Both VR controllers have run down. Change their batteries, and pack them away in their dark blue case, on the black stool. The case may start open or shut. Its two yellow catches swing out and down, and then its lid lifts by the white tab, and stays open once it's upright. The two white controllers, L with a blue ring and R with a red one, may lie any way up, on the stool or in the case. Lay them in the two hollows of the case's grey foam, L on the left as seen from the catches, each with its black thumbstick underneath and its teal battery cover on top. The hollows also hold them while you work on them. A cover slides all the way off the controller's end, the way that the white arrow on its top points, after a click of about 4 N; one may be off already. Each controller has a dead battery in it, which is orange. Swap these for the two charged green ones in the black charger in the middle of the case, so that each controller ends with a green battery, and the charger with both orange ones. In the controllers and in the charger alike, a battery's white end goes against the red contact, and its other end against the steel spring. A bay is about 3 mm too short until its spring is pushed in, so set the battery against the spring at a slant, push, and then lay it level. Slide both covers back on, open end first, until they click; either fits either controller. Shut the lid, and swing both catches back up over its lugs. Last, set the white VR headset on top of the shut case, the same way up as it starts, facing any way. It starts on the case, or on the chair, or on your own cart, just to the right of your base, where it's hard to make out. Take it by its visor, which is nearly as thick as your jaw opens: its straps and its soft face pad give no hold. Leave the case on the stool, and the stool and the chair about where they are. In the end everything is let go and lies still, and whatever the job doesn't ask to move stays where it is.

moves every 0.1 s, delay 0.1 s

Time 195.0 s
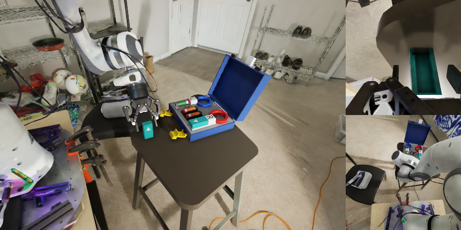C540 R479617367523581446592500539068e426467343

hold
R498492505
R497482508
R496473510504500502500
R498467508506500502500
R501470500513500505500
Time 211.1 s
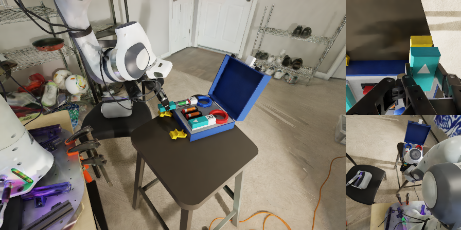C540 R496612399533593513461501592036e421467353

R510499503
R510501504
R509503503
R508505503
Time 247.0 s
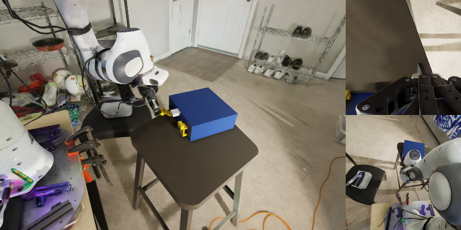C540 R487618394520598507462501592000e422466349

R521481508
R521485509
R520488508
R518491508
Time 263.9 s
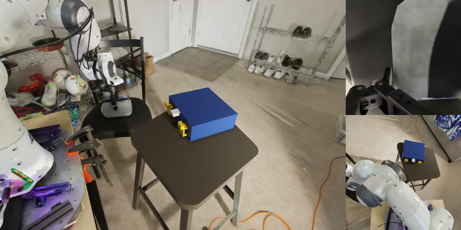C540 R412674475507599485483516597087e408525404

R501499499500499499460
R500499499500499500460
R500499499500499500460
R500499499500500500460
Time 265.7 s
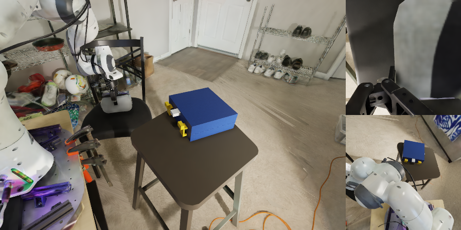C540 R414661477509599488482513597076e408513401

R512412474497500502490
R508433476497500503490
R511434472497499504490
R516435469497498504490
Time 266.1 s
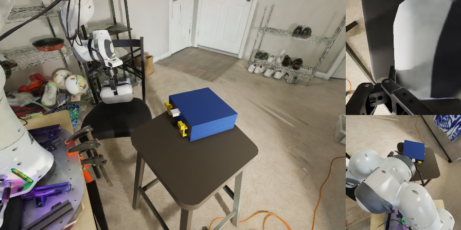C540 R419642474510599489484513598076e410498394

R521429466498497505490
R527423464498497505490
R518438470498498505490
R518437470499497505490
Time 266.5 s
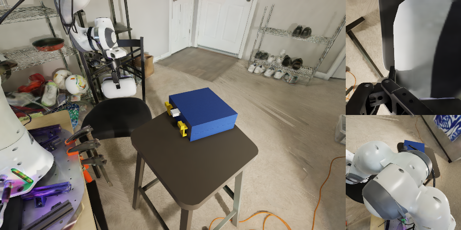C540 R428626467509599489483512598076e412486385

R517437470499497505490
R521431468499497505490
R526425466499497505490
R529422465500496505490
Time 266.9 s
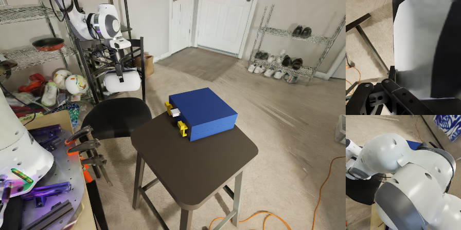C540 R436612460507599489482512598076e412476374

R531424463500496505490
R532428462500496505490
R536436460500496505490
R538442460501496505490
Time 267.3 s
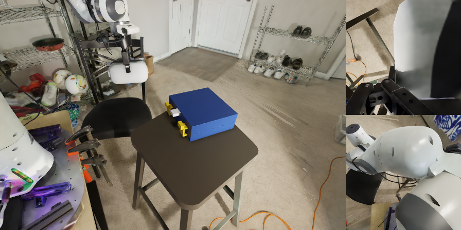C540 R450594450506599490481511598076e410467362

R536454463501497505490
R534463466501497504490
R530469470501497504490
R517476480500496504490
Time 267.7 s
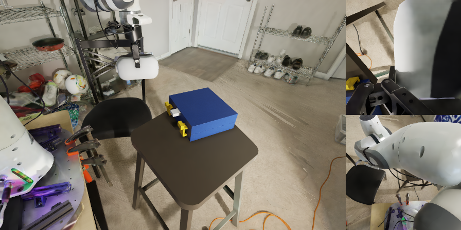C540 R464585439506599491481510598076e409463354

R517479482500496504490
R520480481501497504490
R527480478501497504490
R521481482501497504490
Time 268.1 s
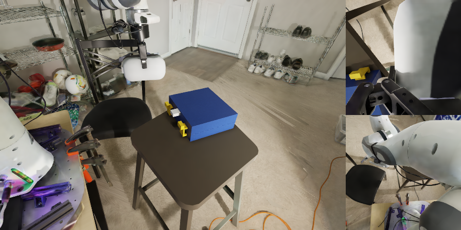C540 R472583433506599490480511597076e409462352

R523482481501497504490
R524482482501497504490
R529482480501497504490
R522482486502497504490
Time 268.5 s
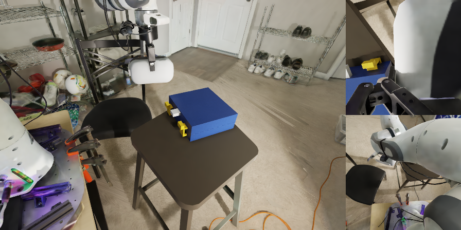C540 R481583426506599489481512597076e411462350

R525482486502497504490
R527481487502497504490
R533481485502497504490
R526483490502497504490
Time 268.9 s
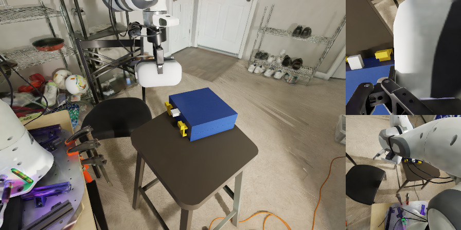C540 R490582419506599489481512597076e413462349

R528484490502497504490
R530486489502497505490
R535487487502497505490
R528488492502497505490
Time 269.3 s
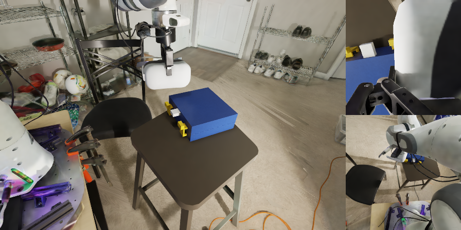C540 R499580412506599489481511597076e415463348

R530488491502497504490
R532488491502497504490
R537487488502497504490
R530487493502497505490
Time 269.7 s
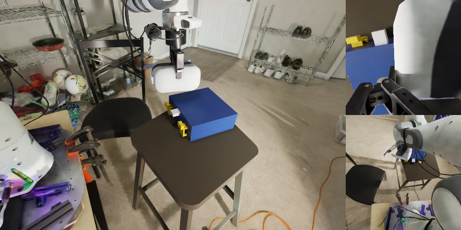C540 R509580406506599489481512597076e418464347

R532487491502497505490
R533488491502497505490
R538488488502497504490
R530488493502497504490
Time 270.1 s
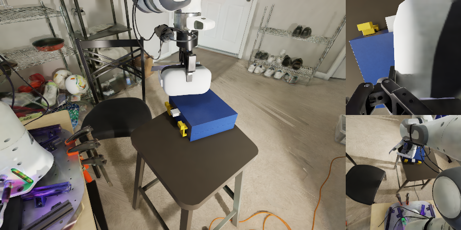C540 R518579399505599489481512597076e423466347

R532489492502496504490
R532489492503496504490
R533489491503496504490
R525489496503497504490
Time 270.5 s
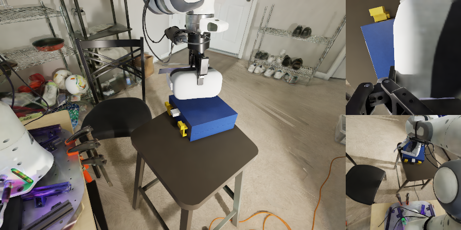C540 R528579393506599489481512597076e427468347

R521496499503497504490
R516500503503497504490
R514503504503497504490
R511500506503497504490
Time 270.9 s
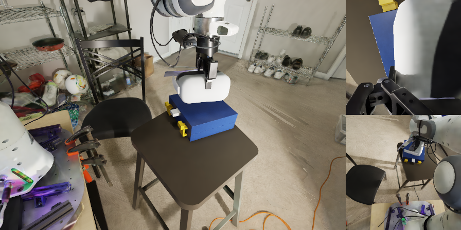C540 R532582390505599488481513597076e430470348

R509500508503497503490
R507499510504496503490
R506499511504496503490
R506499511504497502490
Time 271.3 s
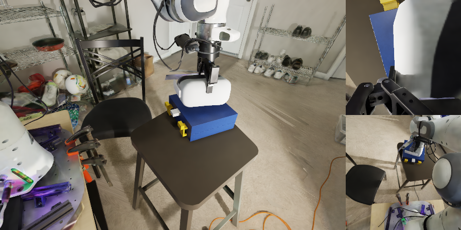C540 R533585389503599487480513597076e432471348

R507499511504497502490
R507500511504497501490
R508499511504497501490
R508496511504497501490
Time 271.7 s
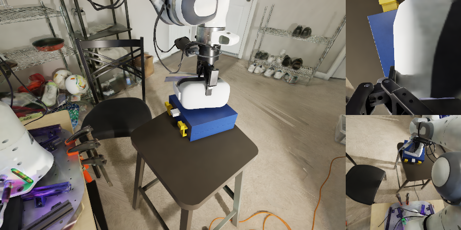C540 R533587389503599487480513597076e433472349

R507494511504497501490
R507491511504497501490
R507490511504497501490
R507490511504497501490
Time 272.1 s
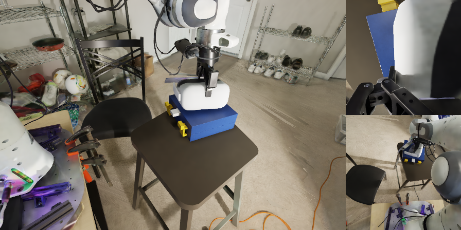C540 R533588389503599487480513597076e434473349

R507490511504497501490
R506492509504497501490
R504495506503498501490
R501498502
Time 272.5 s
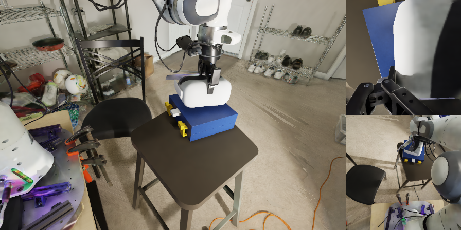C540 R535586392503600491478509597076e434473349

hold
R497501499
R497501500
R497500500
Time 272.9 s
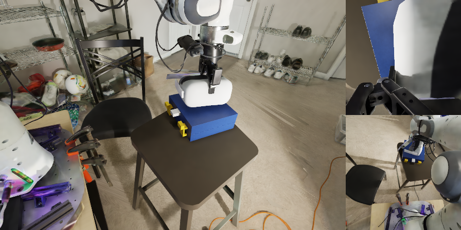C540 R535586392503600492477509597076e434473349

R497499500
R498499500
hold
hold
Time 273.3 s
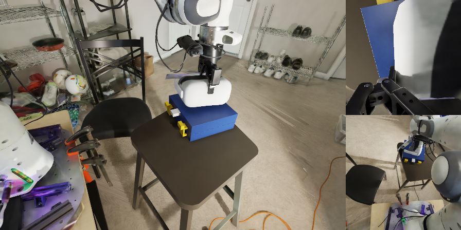C540 R535586392502600492477509597076e435473349

hold
R500503499
R500507499
R499507500
R499510500
R500512500
R500510500
R501510501
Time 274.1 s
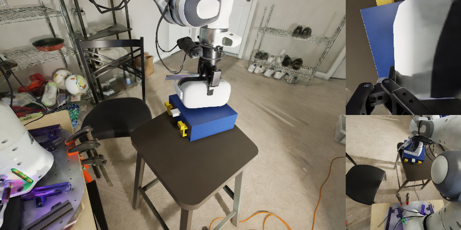C540 R534588391501600491477509597076e435474349

R502510501
R502511501
R503512501
R503510502
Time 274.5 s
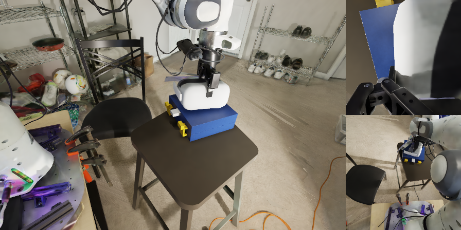C540 R534590391500600491477509597076e436474349

R504508502
R504507502
R504507502
R504507502
R502507501
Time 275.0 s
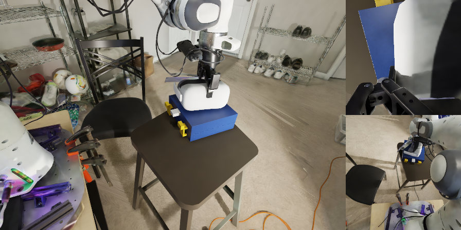C540 R534590392501600491477509597076e436475350

R501506500
R499505499
R499504499
R499504499
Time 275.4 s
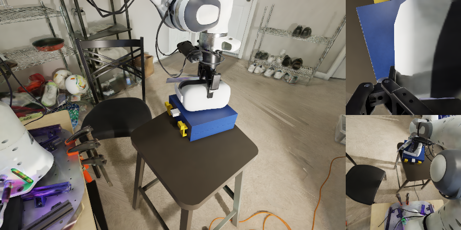C540 R535591392502600492477509597076e436475350

R499504499
R499504499
R499504499499501500514
R499504499499501500511
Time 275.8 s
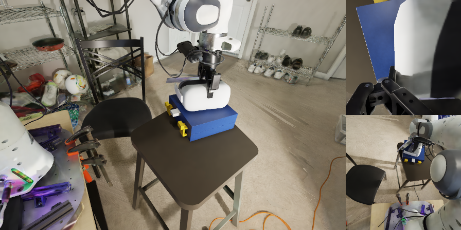C540 R535591392502600492477508597076e436475350

R499504499499501500511
R498504499499501500506
R498502499
hold
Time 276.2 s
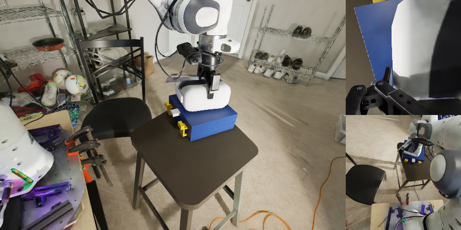C540 R535592392502600492478508597087e436475350

R500498499
R500498499
R500498499
R500498499
R500498499
R500491499
R500485500
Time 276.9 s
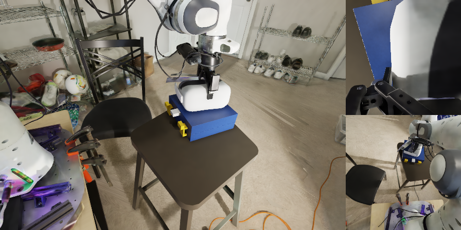C540 R535592392502600492478509597087e436475350

R500478501
R499474501
R498466501
R497459501
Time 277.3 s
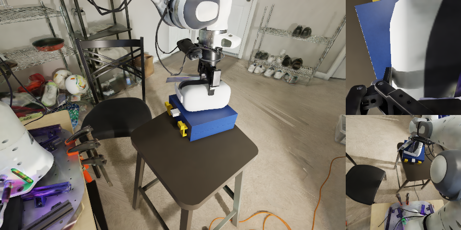C540 R535587393504600492478509597087e434473349

R493453499
R490449498
R477448492
R466448487
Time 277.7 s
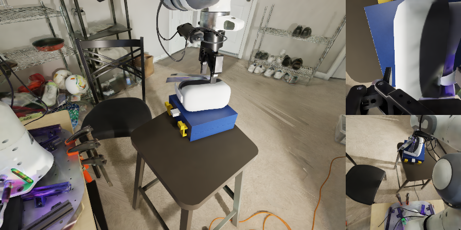C540 R534573393504600491478509597087e429469347

R455449481
R447450477
R443451475
R441452474
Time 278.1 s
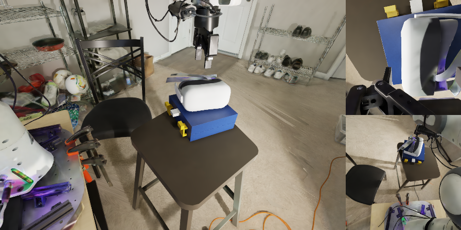C540 R524558389504600491478510597087e419463342

R454467481
R468482487
R480495493
R488503496
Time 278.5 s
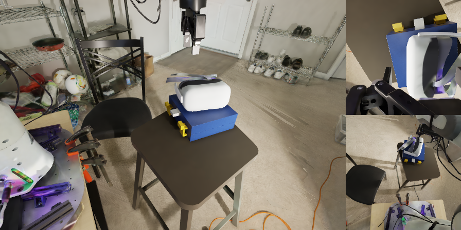C540 R515548385504600491478510597087e408458337

R492504498
R495502500
R497499501
R498497502
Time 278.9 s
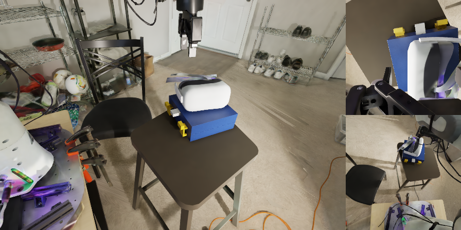C540 R513550384503599490478510597087e407458336

R498497501
R499497501
R499498501
hold
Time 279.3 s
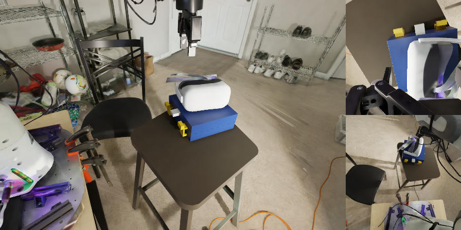C540 R513550384503600491478510597087e407458336

hold
hold
hold
hold
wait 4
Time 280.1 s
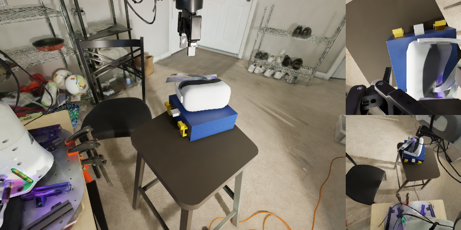C540 R513549384502600491478509597087e407458336

hold
hold
hold
hold
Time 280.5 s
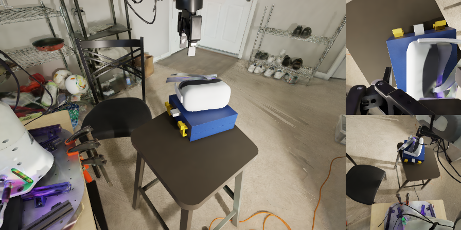C540 R513549384502600491478509597087e407458336

hold
hold
hold
hold
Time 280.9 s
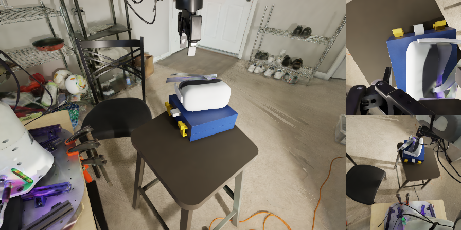C540 R513549384502600491478509597087e407458336

done
